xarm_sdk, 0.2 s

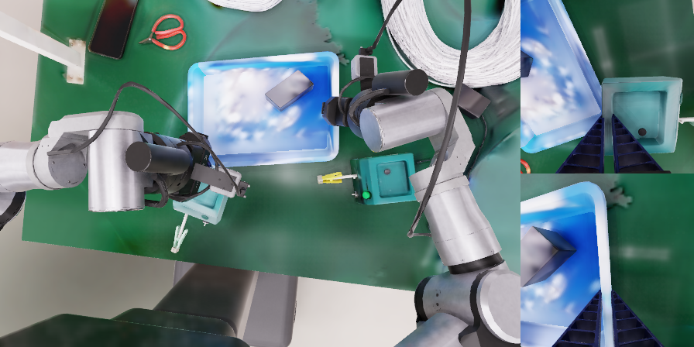R 434 -263 41, 21 27 -94, 7 -96 -26, 14. L 282 -14 140, -5 -26 -96, -97 22 -1, 11. Camera 310 -166 868, -3 7 -100, 10 -99 -7
right.set_servo_cartesian([433.8, -262.9, 41.3, -164.6, -13.0, 0.5])
right.set_gripper_position(112)
left.set_servo_cartesian([281.7, -14.3, 139.7, -179.5, -15.2, -103.0])
left.set_gripper_position(91)

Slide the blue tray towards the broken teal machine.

right.set_servo_cartesian([453.7, -312.7, 44.1, -164.5, -13.5, 0.5])
right.set_gripper_position(0)
left.set_servo_cartesian([268.9, -59.5, 138.6, -179.6, -15.1, -113.5])
left.set_gripper_position(0)
